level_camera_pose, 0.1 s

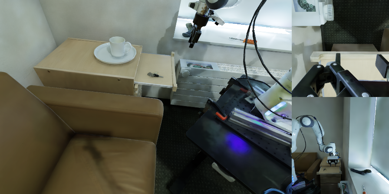R 291 376 809, -9 100 2, -14 1 -99, 62. Camera 519, 4 72 69, 100 -6 0
R573594452491600502486501401062

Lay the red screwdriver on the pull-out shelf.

R590587461491600501488500401062
